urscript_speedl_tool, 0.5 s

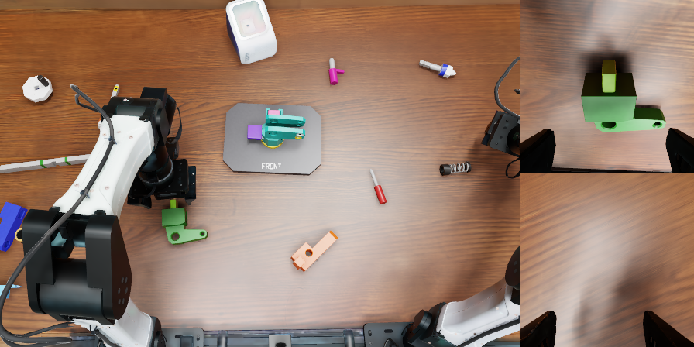R 496 825 354, 16 87 47, 93 3 -38, 56. L -174 813 212, 2 97 -26, 100 1 9, 72. Camera 896, 0 95 31, 100 0 0

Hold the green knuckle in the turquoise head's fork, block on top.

speedl(in_tool([-0.043, 0.101, -0.006, -0.06, 0.06, 0.05]), a=5) # right
rq_move(105) # right
speedl(in_tool([0.000, 0.000, 0.000, 0.00, 0.00, 0.00]), a=5) # left
rq_move(67) # left
